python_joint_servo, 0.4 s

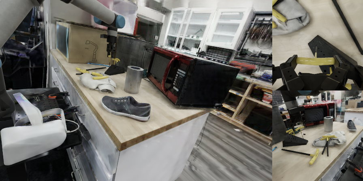R joints -164 -55 66 -98 -95 -155, 655 307 143, -2 -11 -99, 14 98 -11, 77. Camera 136 -660 325, 62 69 -37, 78 -60 19
arm.servo_j([-2.856, -0.964, 1.152, -1.709, -1.666, -2.709])
arm.gripper.move(0.077)

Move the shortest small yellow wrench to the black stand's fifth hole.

arm.servo_j([-2.883, -0.939, 1.054, -1.690, -1.583, -2.893])
arm.gripper.move(0.037)
